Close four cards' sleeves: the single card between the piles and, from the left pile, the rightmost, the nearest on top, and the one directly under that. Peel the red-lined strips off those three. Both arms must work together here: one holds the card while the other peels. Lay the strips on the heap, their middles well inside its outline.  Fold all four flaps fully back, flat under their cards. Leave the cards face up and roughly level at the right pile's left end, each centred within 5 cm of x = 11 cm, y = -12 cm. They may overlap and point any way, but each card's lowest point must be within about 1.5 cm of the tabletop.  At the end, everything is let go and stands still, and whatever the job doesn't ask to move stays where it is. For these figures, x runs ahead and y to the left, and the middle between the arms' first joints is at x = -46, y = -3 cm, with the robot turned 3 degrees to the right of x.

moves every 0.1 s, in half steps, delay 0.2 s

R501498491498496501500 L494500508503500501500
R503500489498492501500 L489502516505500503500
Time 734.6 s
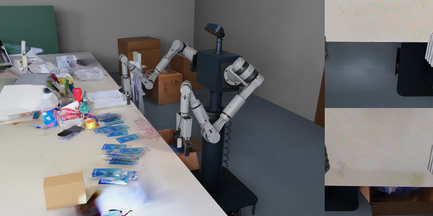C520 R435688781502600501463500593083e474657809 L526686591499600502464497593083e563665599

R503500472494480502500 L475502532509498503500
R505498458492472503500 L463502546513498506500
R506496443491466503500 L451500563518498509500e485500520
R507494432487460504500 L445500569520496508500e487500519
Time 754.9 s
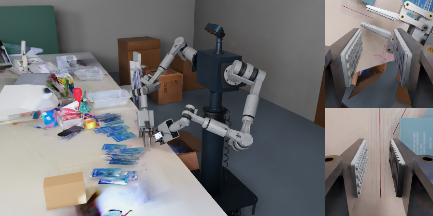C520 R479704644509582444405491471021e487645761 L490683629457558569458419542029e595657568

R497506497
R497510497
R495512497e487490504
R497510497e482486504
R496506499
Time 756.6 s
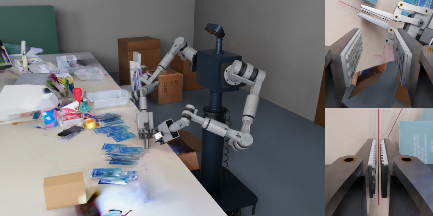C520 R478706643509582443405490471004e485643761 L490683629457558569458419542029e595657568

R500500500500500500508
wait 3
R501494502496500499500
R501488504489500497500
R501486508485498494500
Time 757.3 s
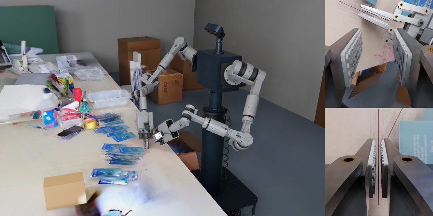C520 R478706643509582443405490471004e485644762 L490683629457558569458419542029e595657568

R501484510485496492500
R503488516491496492500e480508534 L497504505502498499500
R508492523495492491500e476498529 L492506509
R508494531497488491500 L487512519508498497500
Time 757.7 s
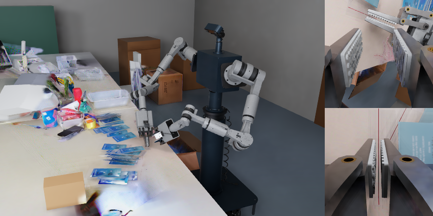C520 R479703645515575435405493470004e483648769 L490684629457558569458420542029e595657569

R510494537498488488500 L482516527512496498500
R515492539497488486500 L478520535512494498500
R517494543497488486500 L474522541514494497500
R517488545495486485500 L474522541514496497500
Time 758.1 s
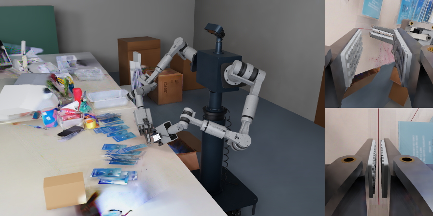C520 R482701651526572435408498462004e480649775 L487686633456555571456418536029e594660572

R517484545492484482500 L474520541514496497500
R517480551491484480500 L476520535514496497500
R519478557490482476500 L480518534512496498500e491524541
R513482544489484480500 L485512524508496499500e494520532
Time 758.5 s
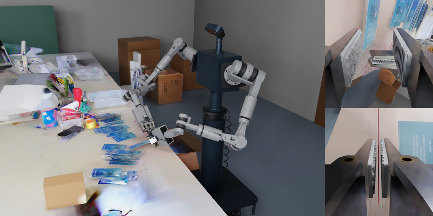C520 R486697661542564436413508450004e479651781 L482691641454548575453416525029e591665579

R508486531491490486500 L489506516506498500500
R505492515496496493500 L494504506
hold
hold
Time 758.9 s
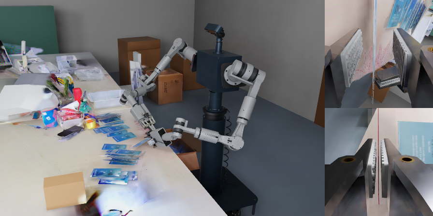C520 R489694669556554437421514441004e478653784 L479694646453545576451415520029e590668584

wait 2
L497504505498500501500
L495508510496500501500
L493514517496500501500
L492518522496502501500
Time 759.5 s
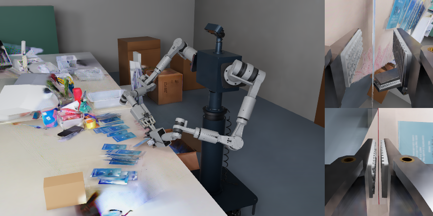C520 R490694669557553437421515441004e478653785 L478695646453545576452415521029e589668585

L491516522
L487514523
L488514521
L491510516
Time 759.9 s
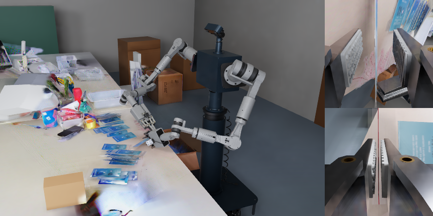C520 R490694669557553437421515441004e478653785 L476698651453546575453415522029e587669587

L494504508500500500471
L499502503500500500471
L500500500500498500482
hold
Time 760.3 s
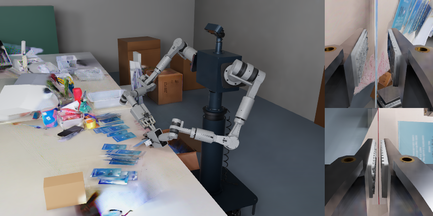C520 R490694669557553437421515441004e478653785 L474699653453546576453415522010e586670589

hold
hold
hold
hold
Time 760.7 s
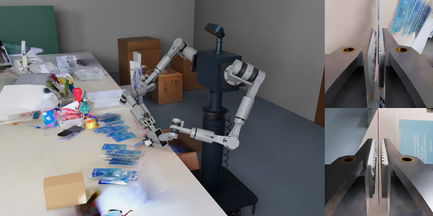C520 R489694669556554437421514441004e478653785 L474699653453546575453415522002e586670589

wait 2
R498494501
R496488499
R490482501
R487478504
R487480506
R488482508
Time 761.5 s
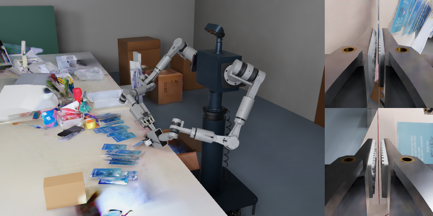C520 R488691670557553437420516441004e477652785 L474699653453546575452415522002e586670589

R487488525503500503500
R486492541506502506500
R482496559508506510500 L496490501494508513499
R479498575511508513500 L492480503487514523499
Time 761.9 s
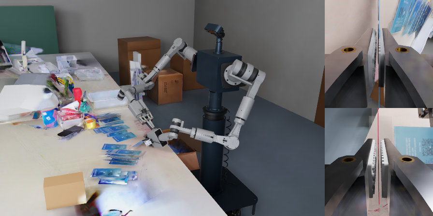C520 R485687674555555438420515443004e474651790 L474699653453546575452415522002e586670589

R481502574511508515500 L485464507474524542499
R485500568511506515500e494506557 L480452509465536558499
R494510557514508516500e498506545 L478448510460542568499
R503516546514510516500 L476448510455544574499e470488498
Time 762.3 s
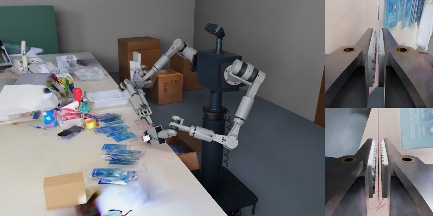C520 R482687688547565440416512448004e471651802 L472694654452545576480411540002e584669588

R509528546516510518500 L481460513456540570499e473492503
R510536543517510520500 L485472511462536561499
R513540538517508520500 L499488515461536560499
R511544534516508518500 L510498516461536560499
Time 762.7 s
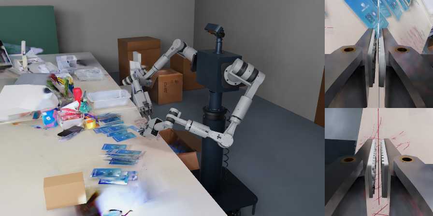C520 R482691698533577445410507456004e471652810 L468685657452545576541435564002e578666587

R510540524511506513500 L526502521460540564499
R508536516507504508500 L533502523458542569499
R504530507 L537506523463536561499e530516509
R503526501 L537506523468532551499e531516511
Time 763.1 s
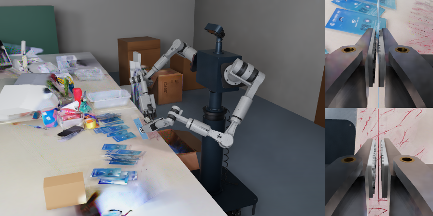C520 R484700705520585452407501462004e472653813 L471683661453545576580487558002e579666586

R503520501 L530506520480518530499
R503516501 L523508513493506511499
R500506500500500500518 L520512510
R500502500500500500518 L516516509
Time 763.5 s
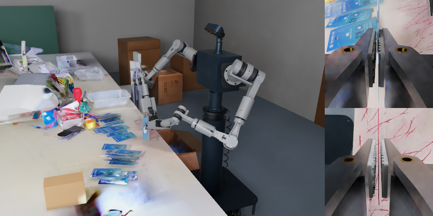C520 R484705705519586452407500463004e474655814 L477684665452545576588524541002e585668587

R500500500500498500514 L516516511
L518514511
R498490501 L515512508503498495499
R499478503 L508508506505496490499
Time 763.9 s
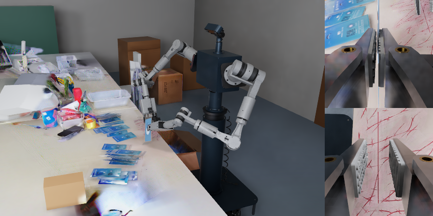C520 R484706705519586453407500462020e474655814 L481688667453545576588524541002e588670588

R497464505 L499504503514486478499
R496456508 L494502500521480468499
R494458502 L487506492530472452499
R496462499 L477510482537464439499
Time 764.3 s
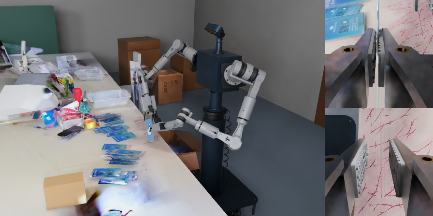C520 R485701706520586453407501462020e473654814 L482688668453545576587510548003e589671590

R494464496496502501500 L473514475541460434499
R492466490494502500500 L470516472544458428499e479510530
R489466487493502498500 L477528470545456426499e486512532
R487468485493504498500 L484532470547454427499
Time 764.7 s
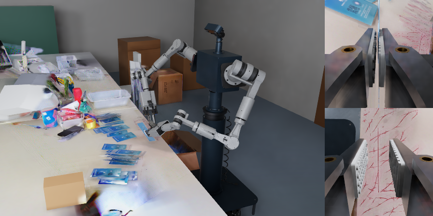C520 R484692705519585451407500463020e470650813 L476691662453545576555448565003e587672594

R486470484492504496500 L490540472541460434499
R488470483491502497500 L494542477535464442499
R489476485491502499500 L502534487526474459499
R489480487493502498500 L508528493518484473499
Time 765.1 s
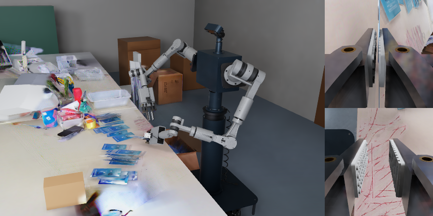C520 R481686703520582446406500465020e469649813 L474699658453545576505416554003e585674598

R492484490 L509522495511490482499
R494490494497502499500 L506514498506492487499
R497496497 L504508501504496492499
hold
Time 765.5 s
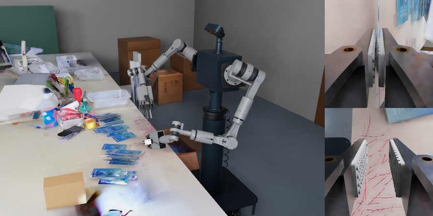C520 R479682700520579442406500467020e468649812 L475703656452544576482411541002e587675600

hold
hold
L494488506
L487476511
L475468519501498497499
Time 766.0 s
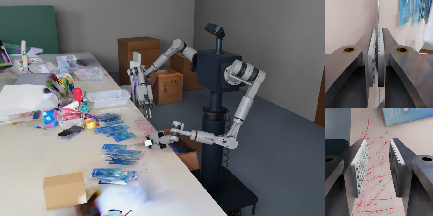C520 R479681700520579442405500467020e468649812 L475704656452545576479411540002e586675600

L466468524503496497499
L453480537505498496499
L443494542505498496499
L425498555505498496499
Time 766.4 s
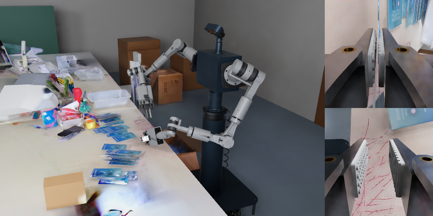C520 R479681700520579442405500467020e468649812 L469699661453545576477411539002e579673603

L414496565504496494499
L416496564504496494499e418468527
L417494566505498496499e418460527
Re493492504 L434498549
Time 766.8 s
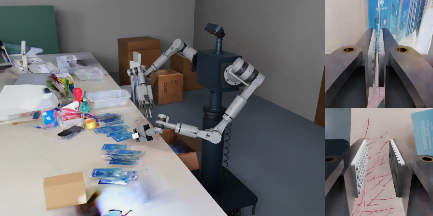C520 R479681700520579442405500467020e468649812 L454699672452544576473410536002e566670608

Re492490507 L455500536501500497499
L474504523
L491514511
L494512508
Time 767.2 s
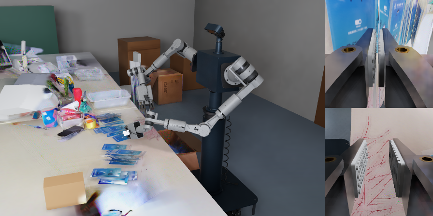C520 R479681700520579442405500467020e468648813 L441700682453544576471411535002e554664614

L497516505e496494489
L499510503502498499517e499494484
L499504498500500500517
L499500498500500500515
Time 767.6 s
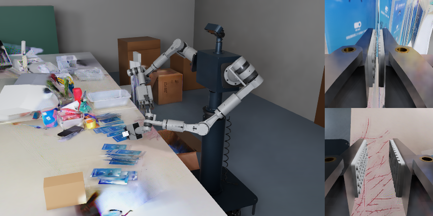C520 R479681700520579442405500467020e468648813 L441702684453543577472410533003e553663614

L500500500499498498505
hold
hold
hold
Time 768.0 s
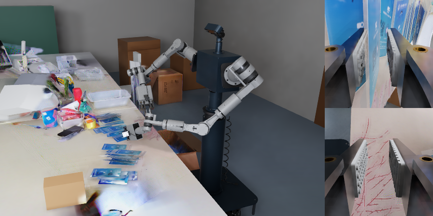C520 R479681700520579442405500467020e467648813 L441702684453544576471410534018e553662613

L499500498497500499500
L499502498494500496500
L501502497489500493500
L503502495484500491500
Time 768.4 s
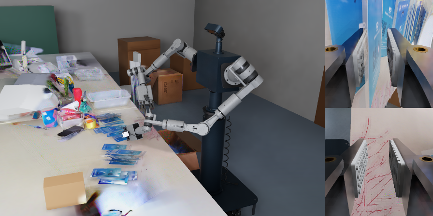C520 R479681700520579442405500467020e467648813 L441703683453545576470411534018e552662613

L504506492480500490500
L503506491477502489500e473470482
L506504487482500489500e475472477
L511504482482500491500
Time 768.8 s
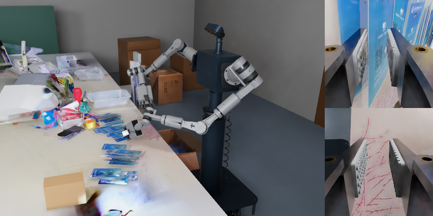C520 R479681700520579442405500467020e467648813 L442705682458559568462420546018e549659611

Re494490506 L515502474487500494500
Re492490507 L515500470492500496500
L517486469
L518472466
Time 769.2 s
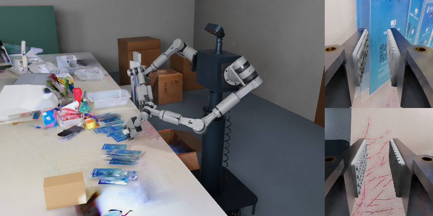C520 R479681700520579442405500467020e467647814 L444704678461567563459426553018e547655606

L520466464
L521460461
R500502487500502500500 L528468457
R499502477500506500500 L532476451
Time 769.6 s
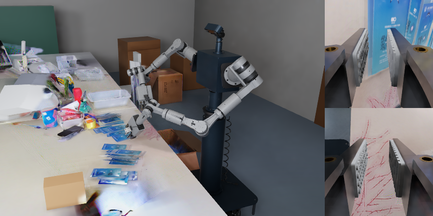C520 R479681700520579442405500467020e467647813 L448699671461568562459427554018e550655600

R499504454497510499500 L542482442502498499500
R499506435496514499500 L548482435
R502508417496518499500 L556484427502498499500
R500510407497520499500 L559482425504498501500
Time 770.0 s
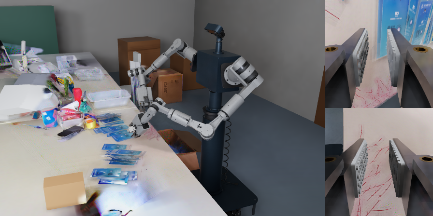C520 R478682691515578439403500475020e469648806 L458693659461567563459426553018e559656590

R504510404497520499500 L564486421504496501500
R503510402496520501500 L566488421504496501500
R504510410496516501500 L568488420504498501500e575512464
R504510418497514499500 L567490423504498501500e573510471
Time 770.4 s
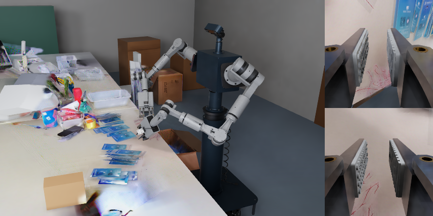C520 R477685673506577436401500490020e473651793 L469689646460565565458424550018e571658580

R503512421497514499500 L564488426506496500500
R502512425497514499500 L561490429506496498500
R500514424497514499500 L556494435
R502516423497512499500 L550496441503498501500
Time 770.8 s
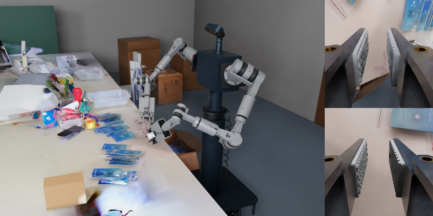C520 R476688654498575434400500503020e481651777 L485686628459561568458421545018e587659572

R504516429498512501500 L543496452504498501500e547502490
R504514435498510501500 L539496458
R504510454497506499500e502472468 L525498473502498499513
R504506469499504498500e489472480 L515500482502498499513
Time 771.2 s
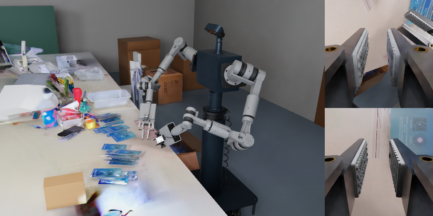C520 R476691640492575434401500512020e486649766 L494684618458559569458420543018e597658569

R497504486 L508502491500498500510
L503502497
hold
hold
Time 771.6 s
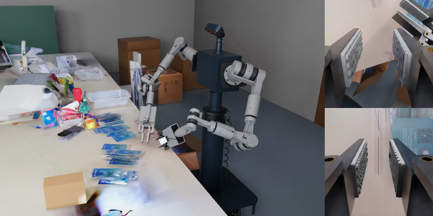C520 R476693635491574434401500515020e487645762 L497684615457558569458419542029e601658568

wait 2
R499504496501502502500
R499510490499502504500
R500518481501500508500
R500526475503502509500e501476477
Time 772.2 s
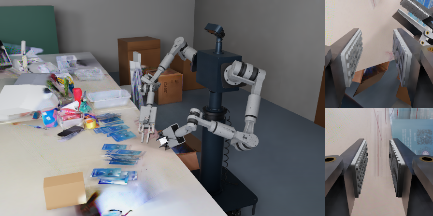C520 R476693633489574433401499516020e487644760 L497684615457558569458419542029e601658568

R501526470501502510500e501470472
R497526473502500512500
R499518479503502508500
R502514487501502504500
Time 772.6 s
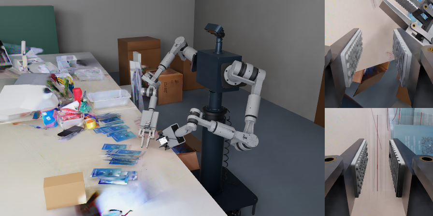C520 R475698629483574435402492517020e489641756 L497684615457558569458420542029e601658568

R502506493e497486492
Re491488499
hold
hold
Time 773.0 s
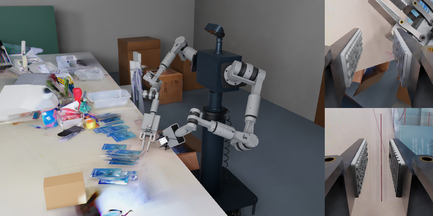C520 R476701626480574435402489518020e491639753 L497684615457558569458420542029e601658568

hold
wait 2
R499504498
R497506499
R496510499
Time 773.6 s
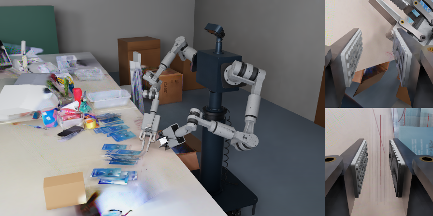C520 R476701626480574435402489518020e490639753 L497684615457558569458420542029e601658568

R495514497e492486496
R495518497e492484494
R493514498
R496512499
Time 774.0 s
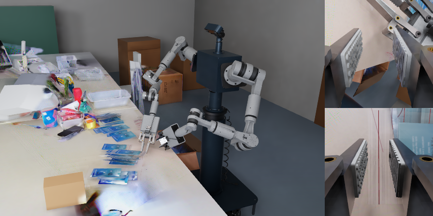C520 R475703625480573435402489518020e490637753 L497684615457558569458420542029e601658568

R497508499
R498504501
Re495492497
Re495490497
